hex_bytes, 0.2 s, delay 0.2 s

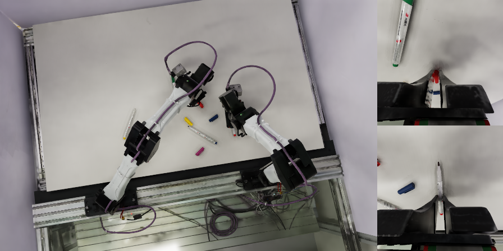R 178 1374 261, -4 94 33, 99 -1 15, 9. L 32 1374 350, -2 97 23, 77 -14 62, 14. Camera 1390, 0 99 17, 100 0 0

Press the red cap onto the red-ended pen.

8487F97337FD7F9800FFF81C81E7528078087F9FFF
